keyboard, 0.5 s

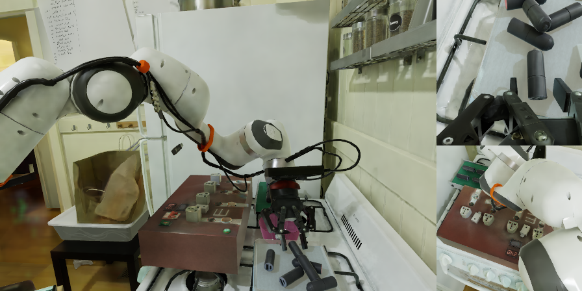R 170 371 573, 4 76 -65, -100 -1 -7, 45. Camera 420, -1 20 98, 100 4 0

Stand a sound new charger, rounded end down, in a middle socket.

> x1
